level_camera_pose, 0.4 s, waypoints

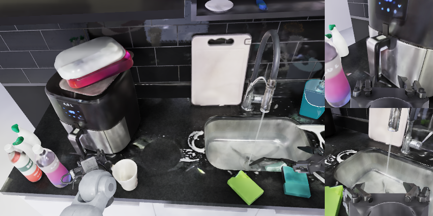R 409 777 480, -42 56 71, 86 0 51, 89. L -349 772 517, -43 49 76, 87 1 48, 55. Camera 899, -6 72 69, 100 8 0
R602694370458556571586500551089 L413693379457549576587501548055

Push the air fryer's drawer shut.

L403698381457550575587500550055
